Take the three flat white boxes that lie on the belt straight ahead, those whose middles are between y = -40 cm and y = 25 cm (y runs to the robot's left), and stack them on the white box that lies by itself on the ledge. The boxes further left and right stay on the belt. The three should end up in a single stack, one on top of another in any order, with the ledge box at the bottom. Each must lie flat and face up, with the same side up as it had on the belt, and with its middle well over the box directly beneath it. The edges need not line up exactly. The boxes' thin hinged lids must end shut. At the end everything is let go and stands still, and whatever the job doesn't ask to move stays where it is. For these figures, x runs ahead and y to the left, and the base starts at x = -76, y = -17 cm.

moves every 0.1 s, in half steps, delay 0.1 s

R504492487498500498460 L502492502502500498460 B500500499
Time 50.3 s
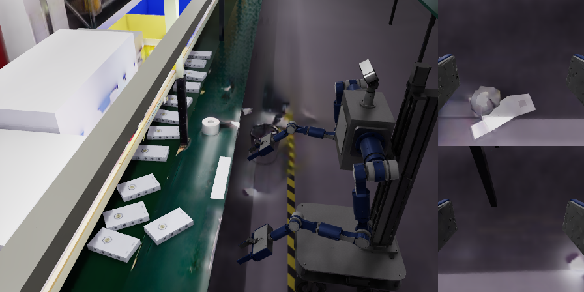C535 R544862755425566509515503599086e674813738 L521865561428568508513503599086e647813540 E500534

R511486476498500498460 L502484500501500496460
R522472454495498497460 L507468505503500491460
R531460435495496493460 L511454508504500489460
R533450422493496493466 L514444510506500487466
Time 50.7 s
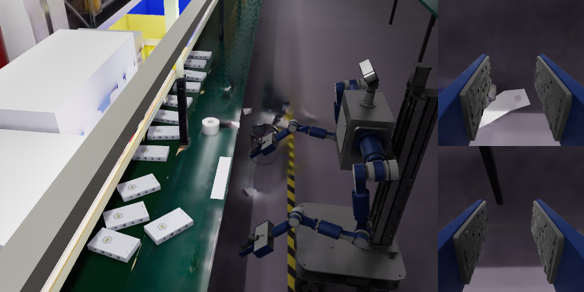C535 R548855745427568506514506599018e675813733 L523859564432573510513498599018e645813540 E500534

R534446414491498493482 L516442510506500487482
R535446412491498493500 L516444510508500487500
R535448412491496491500 L514446512508500487500
R535452412491496491500 L514446512508498487500
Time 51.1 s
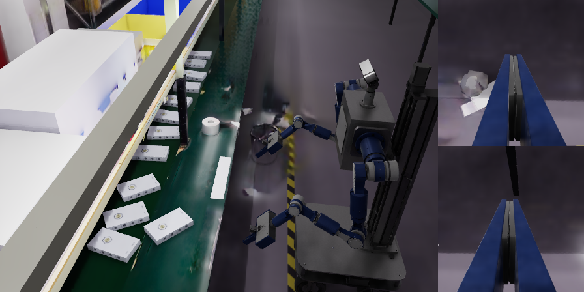C535 R556844726432573499511513599000e676812722 L528847567440579515512491599000e638812539 E500534

R537454408489498494500 L516448512510498486500
R537460408489498494500 L516452512512498486500
R538462405489498492500 L514454512512498484500
R538462403489498492500 L516458514512498486500
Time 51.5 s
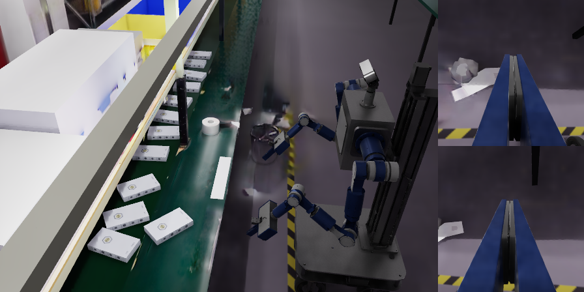C535 R563834705436576491510520597000e676810709 L532837570450584521509482598000e630810540 E500534

R538464403489498494500 L516460514512498486500
R540466403489498494500 L516462514512496486500
R538468403487498494500 L516462514514496488500
R538468401487498494500 L518462513514496488500
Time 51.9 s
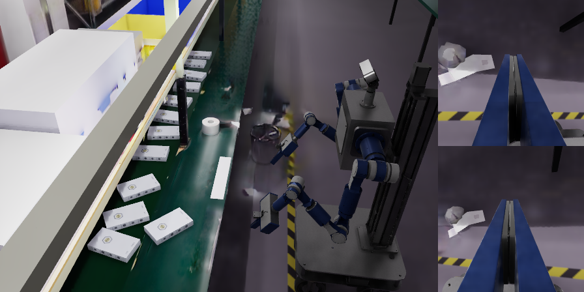C535 R572826683440578482509529595000e678805697 L537829573458586528504471596000e622808543 E500534

R538470403489498492500 L516462514514496488500
R535472410489500494500 L514466514514496488500
R533474420489500496500 L514470512513496490500
R518488459493500497500e498500500 L505482505507498495500e487494508
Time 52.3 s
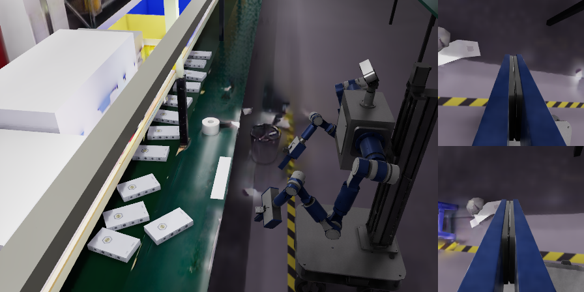C535 R579819664444579475510537593000e680800689 L541822576465587536498461592000e616806546 E500534

R503500491e483516523 L498494500e494498501
R504498489 L498494500
R505498491e492506511 L498494500e496498501
Re483514523 L497498496e498498500
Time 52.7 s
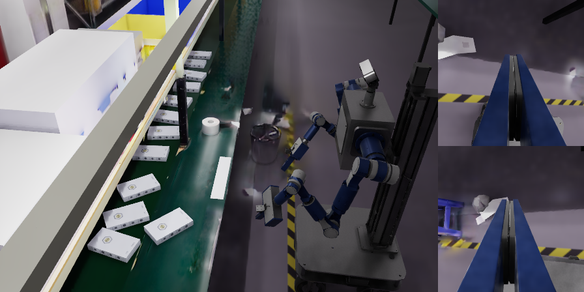C535 R581818660444579473510538592000e679801690 L541820577466586537498460592000e615806548 E500534

R504498489498500498500 L500494498504498497500
R504498489 L500494500
hold
hold
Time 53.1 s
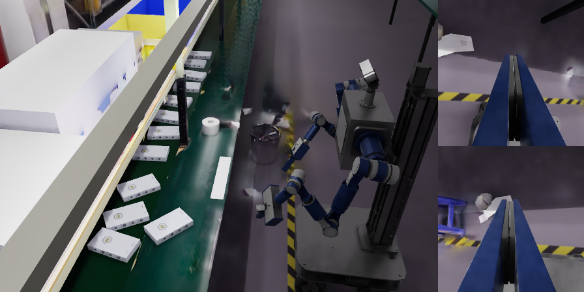C535 R581818659445579472510539592000e677801692 L542820577467586538497459591000e614805548 E500534

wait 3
R500488500e500486502 L500486500e502486500
R500474500e500472502 L500472500e502472500
R500464500e500464500 L500466500e500466500
R500464500e500466500 L500466500e500466500
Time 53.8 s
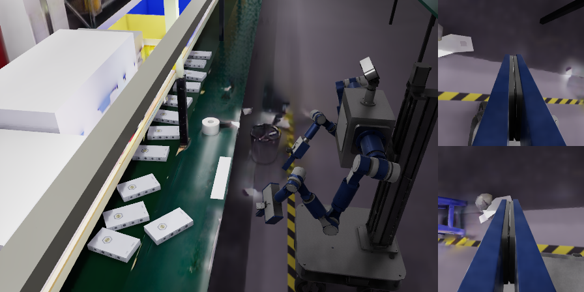C535 R581814659445579473510539592000e678798692 L542815577467586538497458591000e614801548 E500534

R500464500e500464500 L500464500e500464500
R500464500e500464500 L500464500e500464500
R500464500e500464500 L500464500e500464500
R500464502e500464500 L500464500e500464500
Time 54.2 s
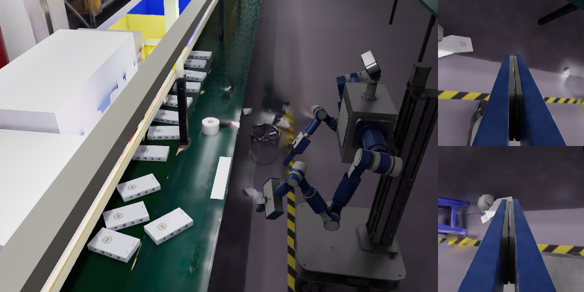C535 R581807659445579473510539592000e677791692 L542808577467586538497458591000e614794548 E500534

R500464500e500464500 L500464500e500464500
R500466500e500466500 L500464500e500466500
R500466500e500466500 L498464500e500466500
R500466500e505460505 L498466500e508462501
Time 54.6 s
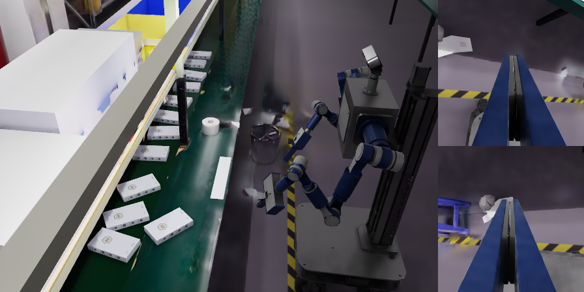C535 R582800659445579473511539592000e677784692 L541801577467586538496458591000e614788548 E500534

R500462500e505458505 L500464500e508458501
R500464500e503462504 L502464500e504462499
R500476500e500474502 L500474500e502474500
R500488502e500490500 L500488500e500490500
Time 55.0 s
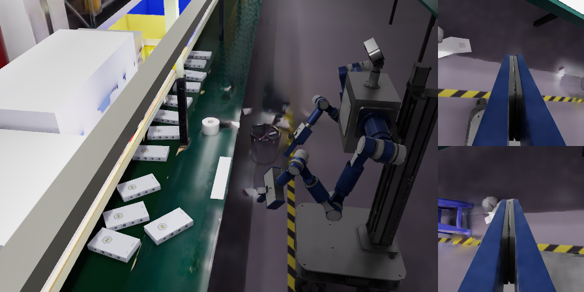C535 R581793659445579473510539592000e677778692 L541795577467586539497458591000e614782548 E500534

Re502496502 Le502498500
Re502498502 Le504498499
Re502498502 Le504498499
Re502498502 Le504498501
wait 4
B505498502
B510497504
B514496506
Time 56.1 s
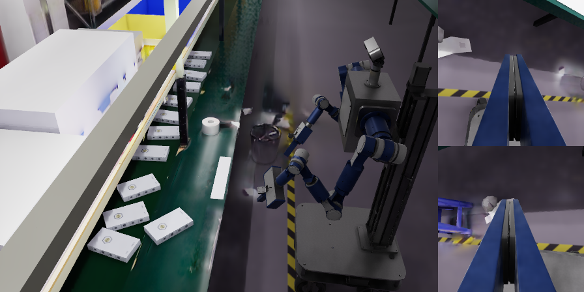C535 R581793659445579473510539592000e676777692 L541795577467586538497458591000e613781548 E500534

B517495507
B518495508
B518494508
B518494508
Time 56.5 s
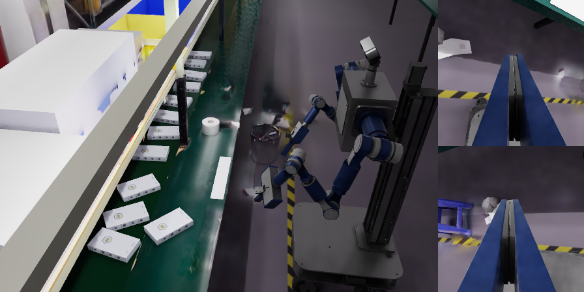C535 R577793660446579472509539592000e672777694 L538795577466586538495458591000e610781549 E500534

B518494508
B518494508
B518495508
B518495508
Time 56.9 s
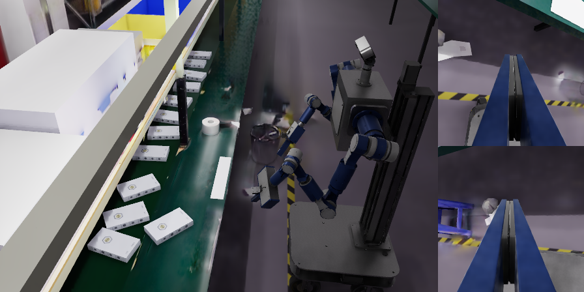C535 R572793660446579471507539592000e666777696 L534795577466586537494458591000e607781550 E500534

B518495508
B518494508
B518494508
B518494508
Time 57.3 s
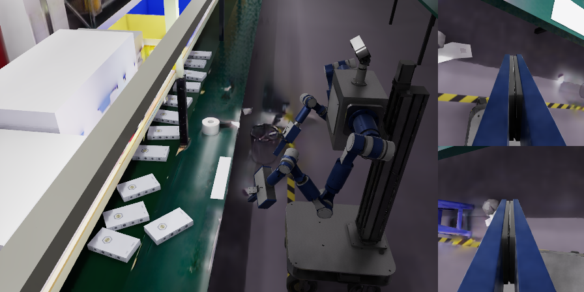C535 R567793660446579470506539592000e661777698 L531795577465586537492458590000e604781551 E500534

B518494509
B518494509
B518494508
B518494508
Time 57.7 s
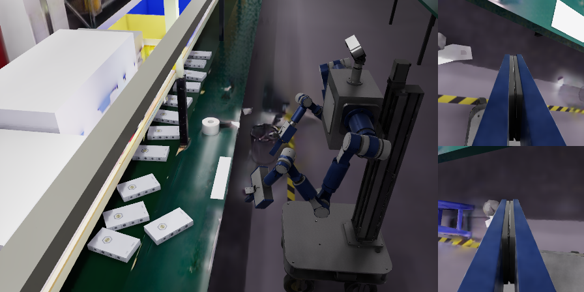C535 R562793661447579469504539592000e656777699 L527795576465586536491458590000e601781552 E500534

B518495508
B518495508
B518495509
B518494508
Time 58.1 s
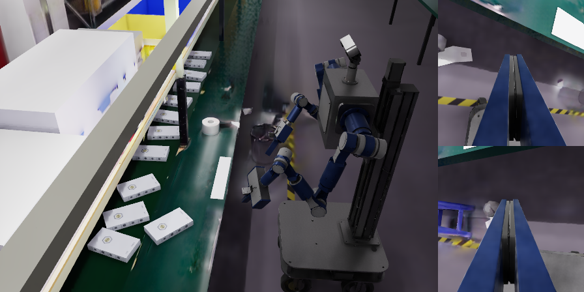C535 R557793661447579468503539592000e650777701 L524795576464586536489458590000e598781553 E500534

B518494508
B518494509
B518494508
B518494508
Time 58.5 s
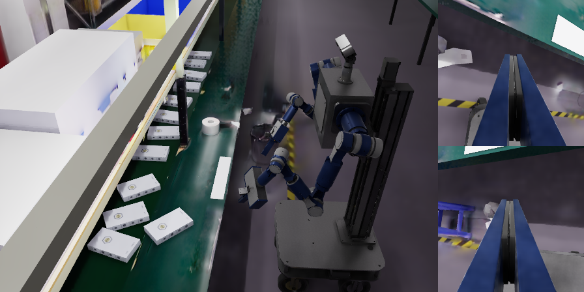C535 R552793661448579468501539592000e644777703 L520795575463586535488458590000e595781554 E500534

B518494508
B518495508
B518495508
B517495508
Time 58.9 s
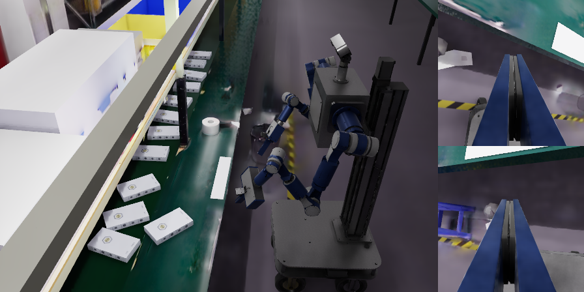C535 R547793661449579467500539592000e639777704 L517795575463586535486458590000e592781554 E500534

B517494509
B517494509
B518494509
B518494508
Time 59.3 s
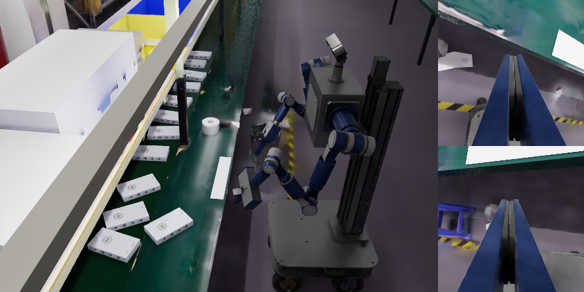C535 R543793661449579466498539592000e633777706 L514795574462586534485458590000e589781555 E500534

B518494508
B518494508
B518495508
B518495508
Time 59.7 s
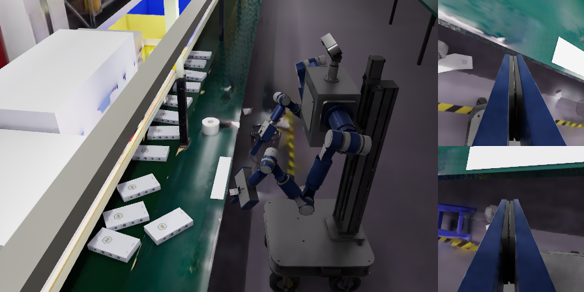C535 R538793661450579465497539592000e628777707 L510795574462586533483458589000e586781556 E500534

B518495508
B518494508
B518494508
B518494508
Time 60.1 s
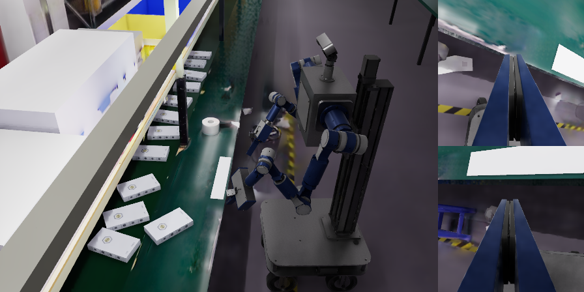C535 R533793660450579464495539592000e622777708 L507795573461586533482458589000e583781556 E500534

B518494508
B518494509
B518494508
B517494508
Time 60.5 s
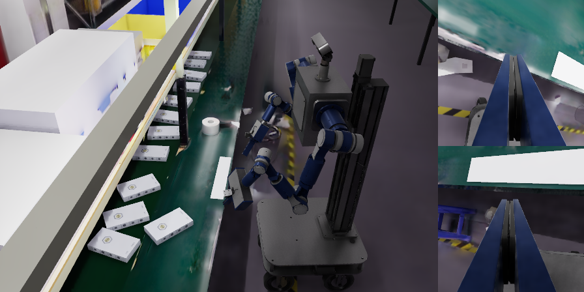C535 R528793660451579463494539592000e617777709 L503795572461586532480458589000e580781557 E500534

B517495508
B517495508
B518495509
B518494509
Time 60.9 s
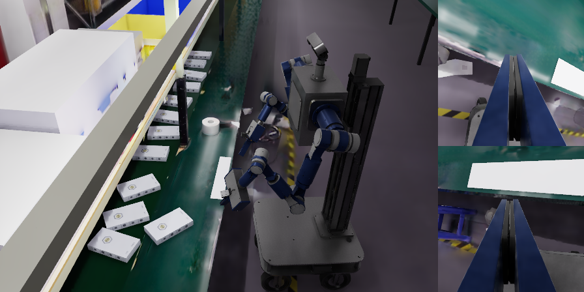C535 R523793659451579463492539592000e611777710 L500795571460586531479458588000e577781557 E500534

B518494508
B518494508
B518494508
B518494508
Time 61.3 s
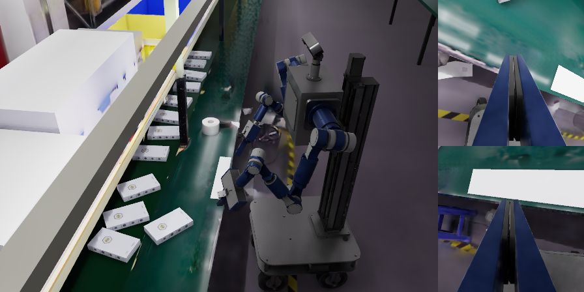C535 R518793659452579462491539592000e605777711 L497795570460586531478458588000e573781557 E500534

B518494508
B518494508
B518495508
B518495509
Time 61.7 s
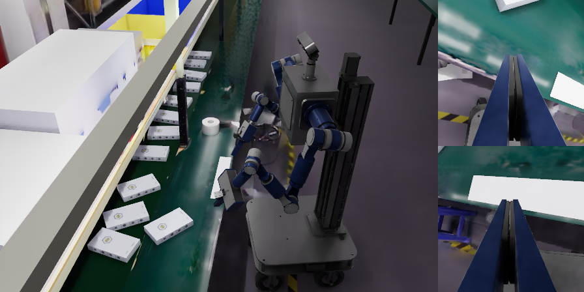C535 R514793659453579461489539592000e600777712 L493795570459586530476458588000e570781558 E500534

B517495509
B517494508
B517494508
B518494508
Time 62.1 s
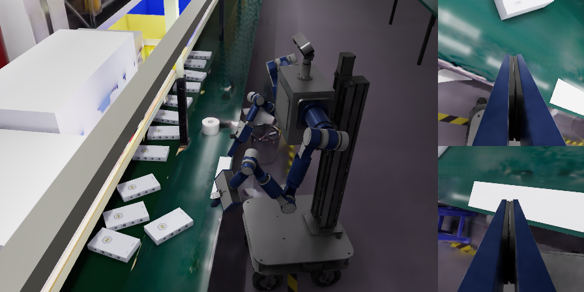C535 R509793658453579460488539591000e594777713 L490795568459586529475458587000e567781558 E500534

B518494508
B518494508
B518494508
B518495509
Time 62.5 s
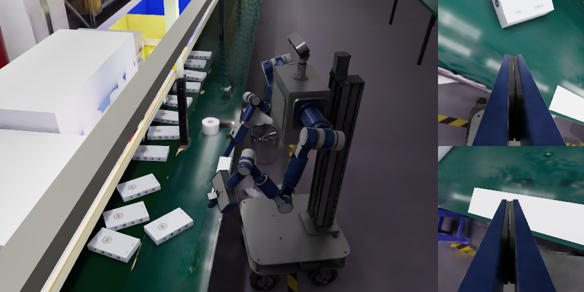C535 R504793657454579459486539591000e588777713 L487795568458586529473458587000e564781558 E500534

B518495509
B518495508
B518495508
B518495508
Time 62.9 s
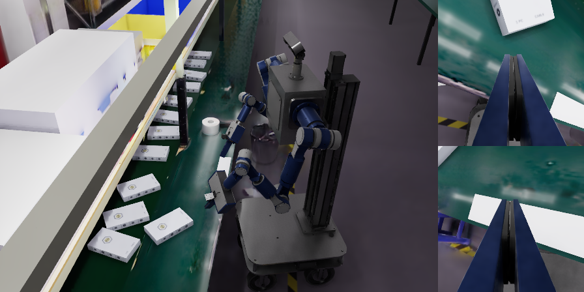C535 R499793656455579459485539591000e583777714 L483795566458586528472458586000e561781558 E500534

B518495508
B518495508
B517495508
B517495508
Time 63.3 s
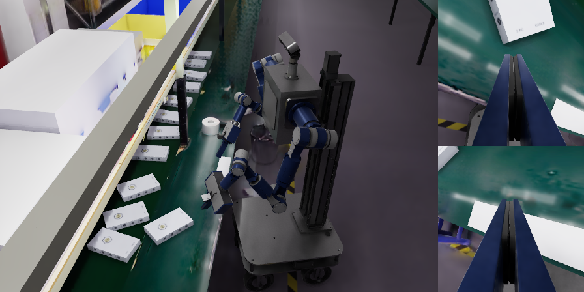C535 R495793655455579458483539591000e577777715 L480795565457586527470458586000e558781559 E500534

B517495508
B518495509
B518495509
B518495508
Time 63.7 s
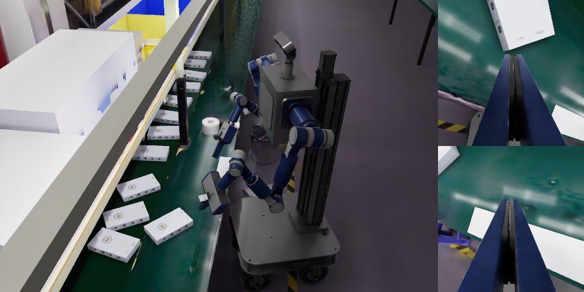C535 R490793654456579457482539590000e571777715 L477795564457586527469458585000e555781559 E500534

B518495508
B518495508
B518495508
B518496508
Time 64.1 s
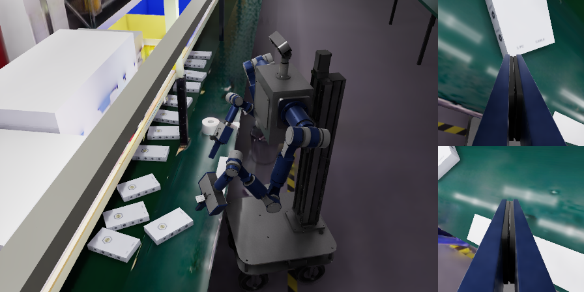C535 R485793654457579457480539590000e566777715 L474795563456586526468458585000e551781559 E500534

B518496508
B518496508
B518496509
B518496509
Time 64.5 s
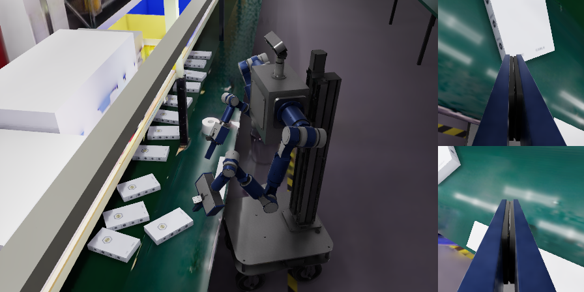C535 R481793652458579456479539590000e560777716 L471795562456586525466458584000e548781559 E500534

B519496508
B519495508
B519495508
B518495508
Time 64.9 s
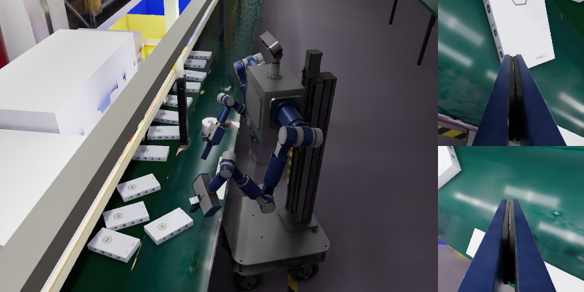C535 R476793651458579455477539589000e554777716 L467795560455586524465458584000e545781559 E500534

B518496508
B518496508
B518496509
B518496509
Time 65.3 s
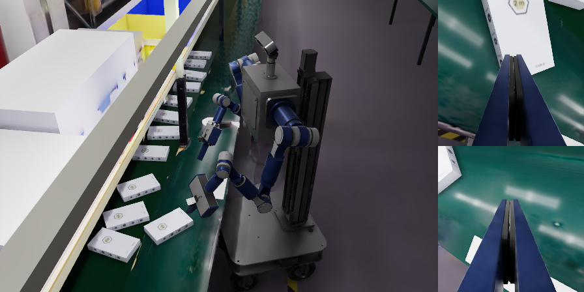C535 R471793650459579454476539589000e548777716 L464795559455586524463458583000e542781559 E500534

B518496509
B518496508
B518496508
B518495508
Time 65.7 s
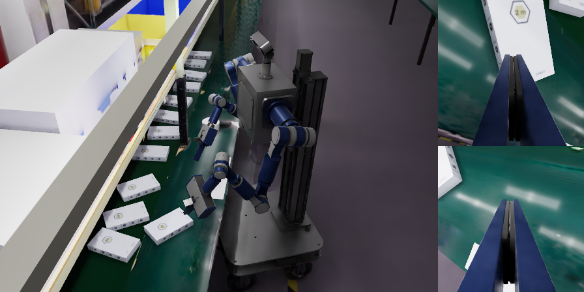C535 R467793648460579454474539589000e543777715 L461795557455586523462458582000e539781558 E500534

B518495508
B518495508
B518496508
B519496508
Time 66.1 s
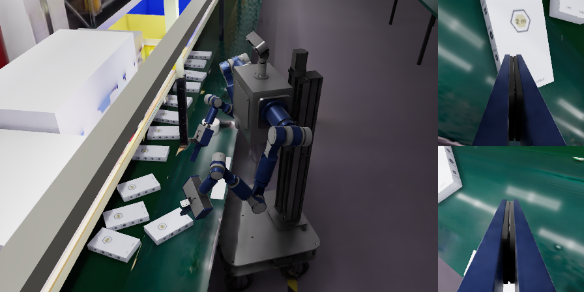C535 R462793647461579453473539588000e537777715 L458795556454586522461458582000e536781558 E500534

B519496508
B519496508
B518496508
B518496509
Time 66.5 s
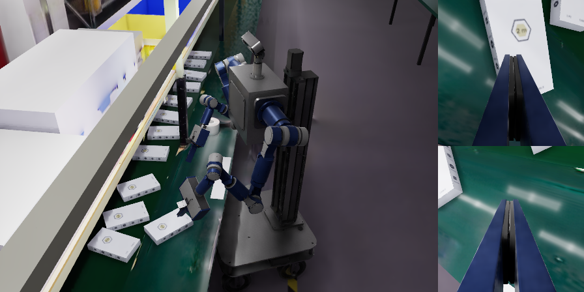C535 R457793645461579452471539588000e531777715 L455795554454586521459458581000e533781558 E500534

B518495509
B518495508
B518495508
B518496508
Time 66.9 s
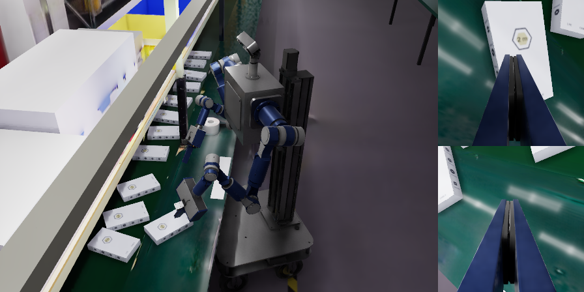C535 R453793644462579452470539587000e525777714 L452795553454586521458458580000e530781557 E500534

B518496508
B518496508
B518496508
B519496508
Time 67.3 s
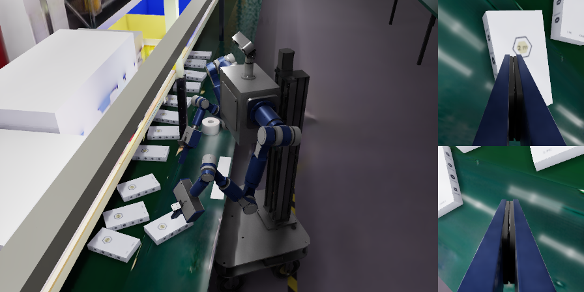C535 R448793642463579451468539587000e520777714 L449795551453586520457458580000e526781557 E500534

B519496508
B519495509
B518495509
B518495508
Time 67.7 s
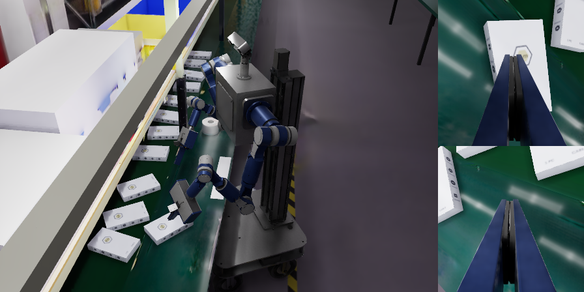C535 R444793640464579451467539586000e514777713 L446795549453586519455458579000e523781557 E500534

B518496508
B518496508
B514497506
B509498504
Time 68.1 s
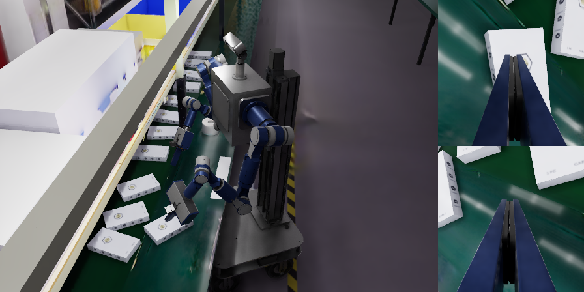C535 R439793639465579450466539586000e509777713 L443795547453586518454458578000e521781556 E500534

hold
hold
hold
hold
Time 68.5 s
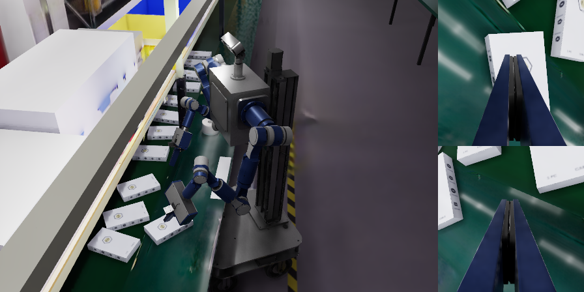C535 R438793638465579450465539585000e507778713 L442795547453586518454458578000e520781557 E500534

hold
R489506500497496501500 L493504512
R480510503496492501500 L486506527499502502500
R466516507492488499500 L475510546501504503500
R452522510487486500500 L469516563504504501500
R449522511490486498500 L467516569504506501500
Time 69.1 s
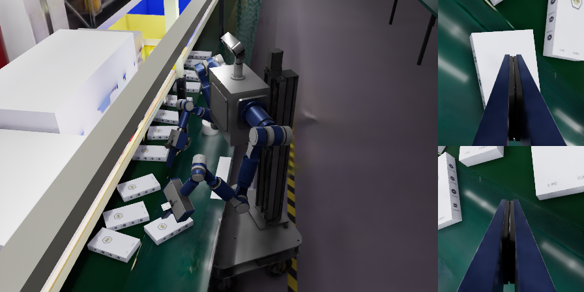C535 R432797639469575442458544579000e502780715 L437796556452585520456457579000e519782561 E500534

R450520509493486495500 L465516568503506503500
R445520510496488492500 L465516568503506503500
R445520510499488491500 L465516566504506501500
R446516508499488491500 L465516568504504501500
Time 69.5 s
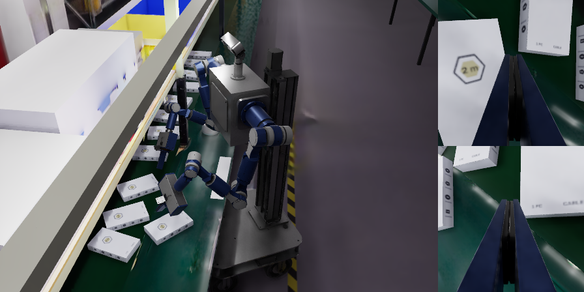C535 R420802641479575437453549574000e490782716 L430800571451584524461454580000e518782568 E500534

R448516509502490490500 L465516568504504501500
R448516509504492489500 L465516568504506501500
R448516509507492488500 L463516567503506503500
R445512510507490488500 L462516569503506503500
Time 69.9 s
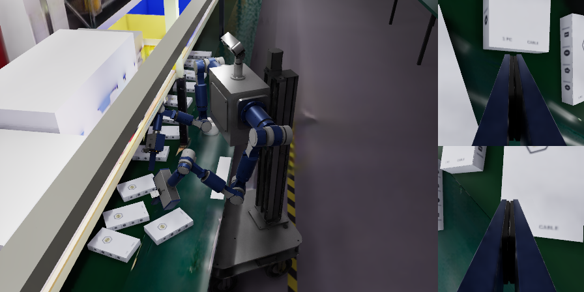C535 R409806643490578438452551572000e475781715 L422804585451582528465452580000e516782575 E500534

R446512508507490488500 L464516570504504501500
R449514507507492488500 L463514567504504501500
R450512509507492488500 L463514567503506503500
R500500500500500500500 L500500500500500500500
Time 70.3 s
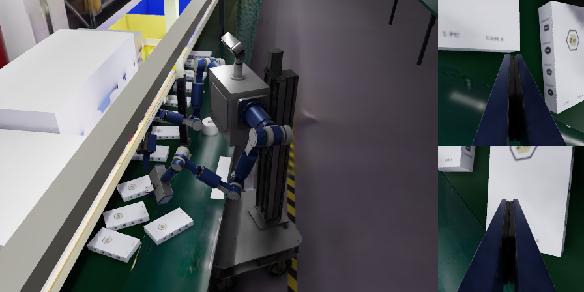C535 R406811645500580440454553571000e466779713 L414808601451581532469449580000e514781580 E500534

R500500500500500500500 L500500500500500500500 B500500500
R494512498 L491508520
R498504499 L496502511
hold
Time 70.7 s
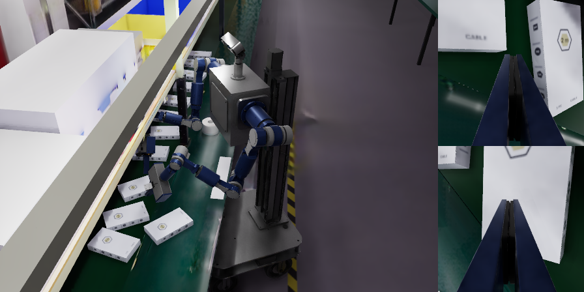C535 R405810643500580440453553571000e466778713 L414807601451581533469449580000e513780581 E500534

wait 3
B500502494
B499505489
B499507484
B499509481
B499509480
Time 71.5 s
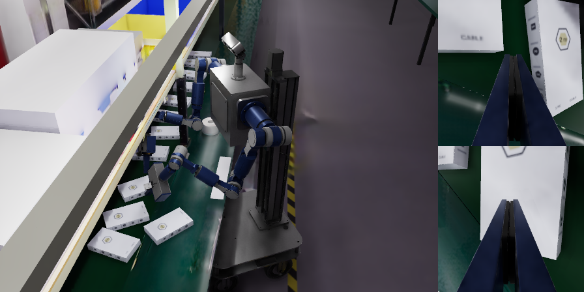C535 R405810645499580440455553572000e467778713 L413807603452581534471449581000e512780580 E500534

B499509479
B498509479
B498509479
B498510479
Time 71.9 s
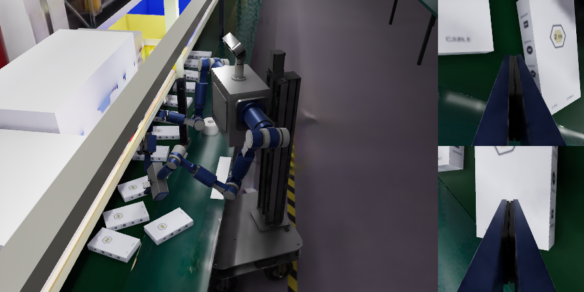C535 R406810648496580440458553573000e470778713 L411807606453581536474449582000e510780579 E500534

B499510480
B499510480
B499509480
B499509479
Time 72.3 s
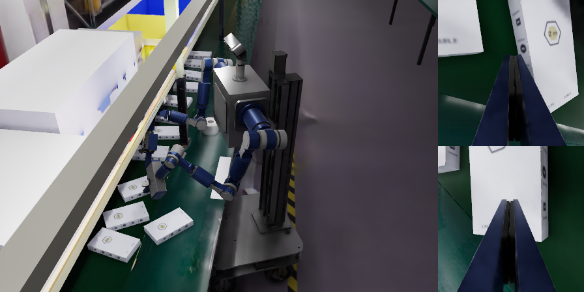C535 R406810651494580440461553575000e473778714 L410807608455581538477449583000e507780578 E500534

B498509479
B498509479
B498509479
B499509479
